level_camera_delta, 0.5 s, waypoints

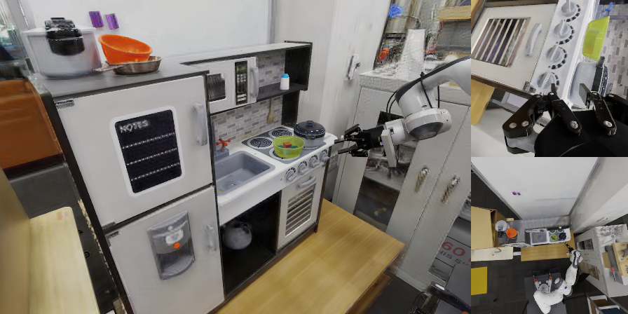R 394 461 902, -86 41 31, -42 -91 3, 45. Camera 469, -2 48 88, 100 3 0

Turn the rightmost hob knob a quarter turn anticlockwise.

R522568496494511559499
